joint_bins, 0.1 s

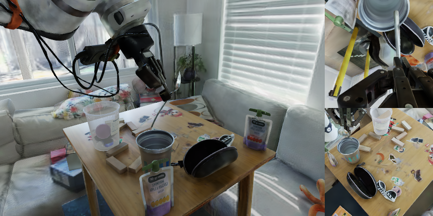R joints 23 -27 -18 -124 -39 106 73, 474 -111 230, 21 -46 -86, 85 52 -7, 7. Camera 128 -458 398, 64 66 -38, 71 -70 -3

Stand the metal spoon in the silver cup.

126 128 127 118 125 137 134 1
